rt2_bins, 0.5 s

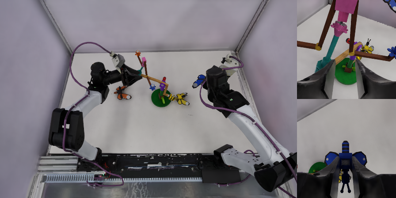R 327 -244 281, 88 -24 -41, -36 -89 -27, 21. L 381 86 249, 38 -93 -2, -91 -37 16, 33. Camera -150 17 968, 48 2 -88, -1 -100 -3

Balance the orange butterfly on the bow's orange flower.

0 128 128 128 128 128 128 255 114 171 114 157 126 137 160
